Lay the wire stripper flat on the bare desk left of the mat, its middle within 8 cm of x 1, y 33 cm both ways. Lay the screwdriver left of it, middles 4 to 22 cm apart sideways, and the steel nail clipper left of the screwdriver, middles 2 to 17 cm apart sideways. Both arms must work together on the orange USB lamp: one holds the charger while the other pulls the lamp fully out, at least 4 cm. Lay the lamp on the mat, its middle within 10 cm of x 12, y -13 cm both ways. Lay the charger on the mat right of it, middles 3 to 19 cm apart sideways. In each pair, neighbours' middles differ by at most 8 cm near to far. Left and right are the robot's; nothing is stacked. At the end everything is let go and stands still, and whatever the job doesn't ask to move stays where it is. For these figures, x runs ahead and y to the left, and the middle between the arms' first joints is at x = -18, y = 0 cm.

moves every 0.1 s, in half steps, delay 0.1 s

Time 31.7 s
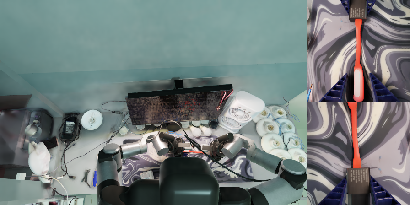C566 R582813302471596504514500599037e633703259 L551813304568573497494501400040e448736282

hold
hold
L500500500500500500460
L500500500500500500460
L500500500500500500474
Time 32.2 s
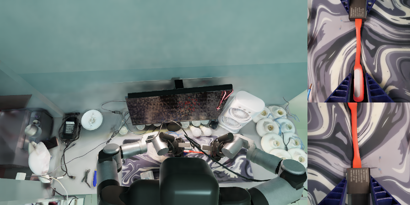C566 R582813302471596504514500599037e633703259 L551813304568573496494501400015e448736282

L500500500500500500487
L500500500500500500487
L500500500500500500487
L498500501
L496500500
L488500503
L481500504
R504500500 L465502507
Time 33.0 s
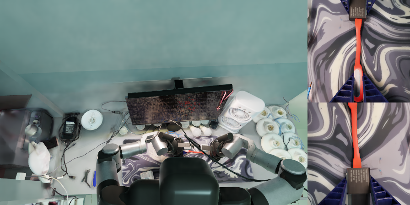C566 R581813302470595504513500599037e633703259 L550813304568573496494500400015e447736282

R507502500 L449502509
R507502500 L445502509
L453500507
L466498506
L477498504
